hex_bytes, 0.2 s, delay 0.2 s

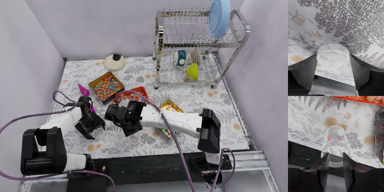R -63 707 232, -13 95 27, 90 0 44, 27. L -263 817 258, 0 100 0, 65 0 76, 67. Camera 831, -1 86 52, 100 1 0

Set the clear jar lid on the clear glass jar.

7F97F87FE800800800B4A800800800800800800473
